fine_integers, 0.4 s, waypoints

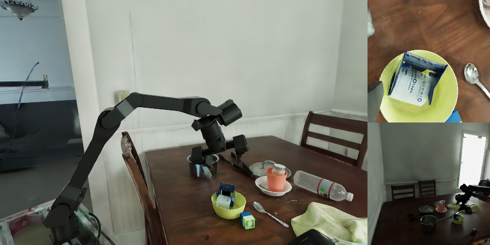R 458 -234 176, 48 -1 -88, 53 -80 29, 86. Camera -113 -617 478, 69 69 -21, 70 -71 -4
45796,-23432,17610,27467,9178,6932,8600

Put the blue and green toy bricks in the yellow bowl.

42852,-33888,7378,27010,12530,6233,8600
